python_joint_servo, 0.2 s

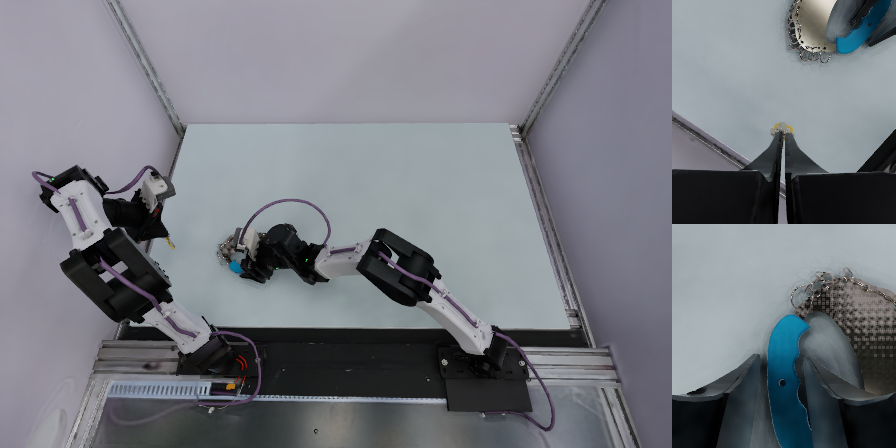R joints 62 141 91 27 -21 -6, 237 282 19, 8 93 -36, 100 -9 -2, 36. L joints 42 97 86 -83 37 95, 268 449 165, 37 -49 -79, -79 -62 2, 1. Camera -171 14 939, 51 2 -86, 2 -100 -2
right.servo_j([1.088, 2.463, 1.592, 0.480, -0.358, -0.113])
right.gripper.move(0.036)
left.servo_j([0.736, 1.696, 1.504, -1.442, 0.641, 1.658])
left.gripper.move(0.001)

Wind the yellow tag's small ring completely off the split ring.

right.servo_j([1.090, 2.463, 1.590, 0.482, -0.358, -0.136])
left.gripper.move(0.000)
